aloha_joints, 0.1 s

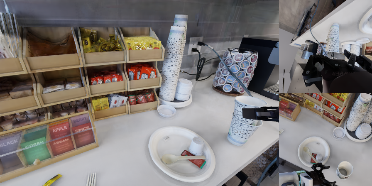R joints -34 -48 78 -164 -26 150 96, 397 80 189, 55 -64 -54, 65 73 -20, 88. Camera 277 549 416, 79 -39 -48, -43 -90 2
[-0.595, -0.835, 1.361, -2.854, -0.455, 2.623, 1.682, 1.00]

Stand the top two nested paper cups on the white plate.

[-0.782, -0.993, 1.674, -2.755, -0.441, 2.569, 1.987, 1.00]
